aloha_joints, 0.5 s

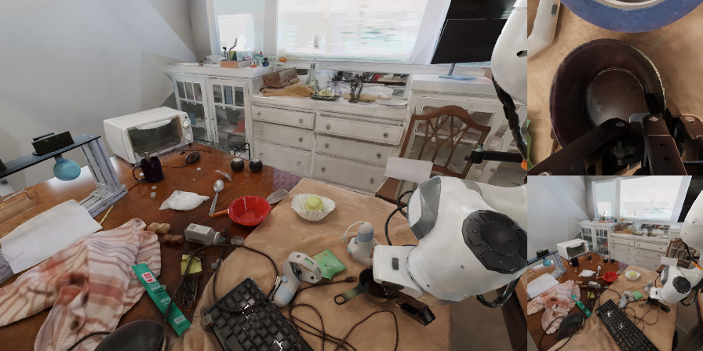R joints 19 29 -11 -147 -92 163 43, 348 38 33, 13 -34 -93, -83 47 -29, 7. Camera 433 452 555, 45 -73 -52, -85 -52 -1
[0.336, 0.505, -0.187, -2.574, -1.601, 2.853, 0.745, 0.08]

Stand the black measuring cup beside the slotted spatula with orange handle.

[0.324, 0.190, -0.113, -2.739, -1.198, 2.741, 0.330, 0.00]
